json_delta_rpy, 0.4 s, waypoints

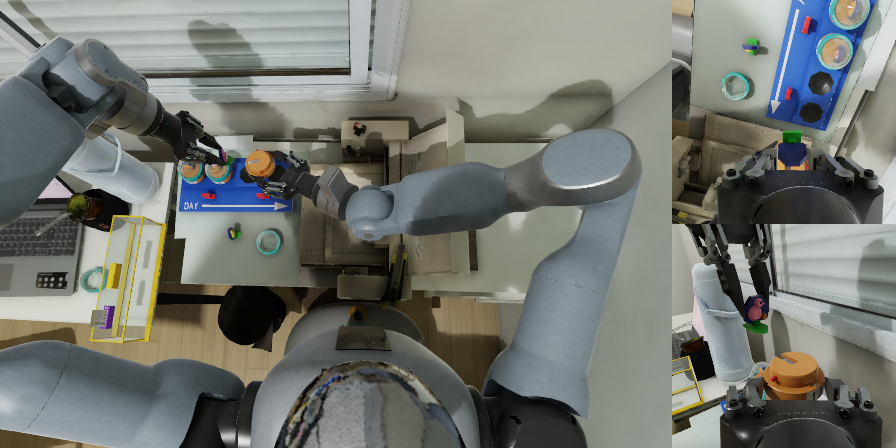R 461 220 206, 46 83 -31, 86 -51 -9, 64. L 453 285 280, 2 -35 -93, 97 23 -7, 31. Camera 145 9 1002, 22 5 -97, 1 -100 -5

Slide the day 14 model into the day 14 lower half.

{"right": {"position": {"x": 0.0, "y": 0.1, "z": 0.2}, "rotation": {"roll": 0.0, "pitch": 0.0, "yaw": 0.1}, "grip": 0.22}, "left": {"position": {"x": 1.2, "y": -10.4, "z": -8.3}, "rotation": {"roll": 0.0, "pitch": 0.0, "yaw": -0.2}, "grip": 0.00}}
